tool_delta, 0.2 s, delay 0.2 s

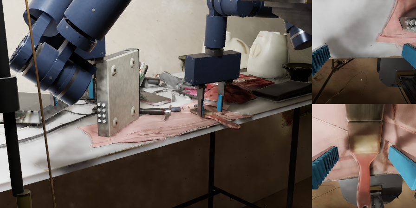R 153 362 1284, -3 100 6, 86 -1 52, 62. L -192 264 1046, 1 100 0, 78 -1 62, 92. Camera 394, 0 26 97, 100 0 0

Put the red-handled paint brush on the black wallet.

R499499508500500500501 L500500500500500500499
